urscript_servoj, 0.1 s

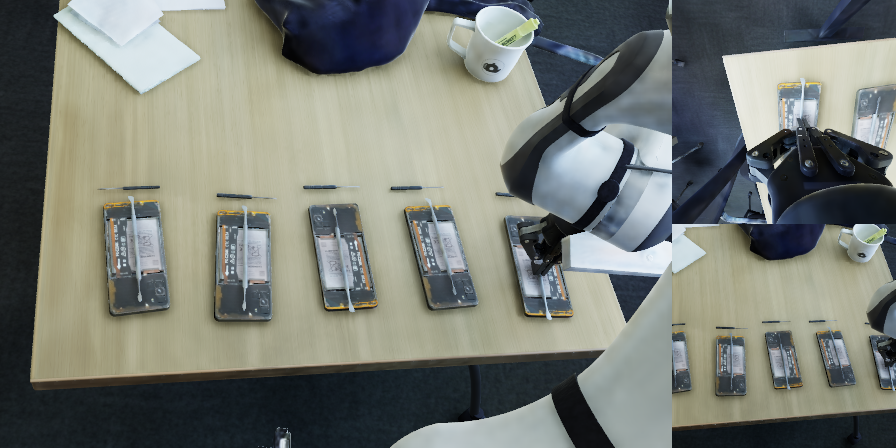R joints -31 40 -1 -126 1 166 -31, 451 -278 21, 0 0 -100, 5 100 0, 5. Camera -32 211 850, 53 -21 -82, -9 -98 19
servoj([-0.5443, 0.6985, -0.0096, -2.1987, 0.0159, 2.8906, -0.5359])
rq_move(242)

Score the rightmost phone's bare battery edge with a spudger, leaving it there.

servoj([-0.5446, 0.6957, -0.0098, -2.1954, 0.0157, 2.8847, -0.5361])
rq_move(203)
